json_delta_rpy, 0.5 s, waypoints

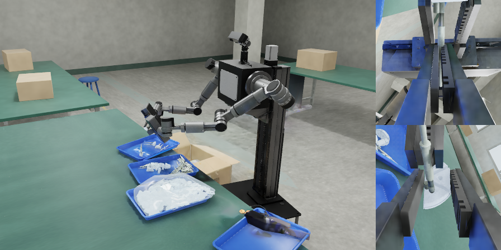R 533 -173 163, 48 86 -18, 54 -12 84, 19. L 505 -169 175, 4 -99 -17, 51 -12 85, 3. Camera 942 1677 864, -32 -88 -34, -94 34 0

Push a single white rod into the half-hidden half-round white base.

{"right": {"position": {"x": -1.6, "y": 0.6, "z": 1.6}, "rotation": {"roll": 0.2, "pitch": 0.1, "yaw": 0.6}, "grip": 0.00}, "left": {"position": {"x": -0.4, "y": -1.7, "z": -0.7}, "rotation": {"roll": 0.1, "pitch": 0.0, "yaw": 0.6}, "grip": 0.00}}
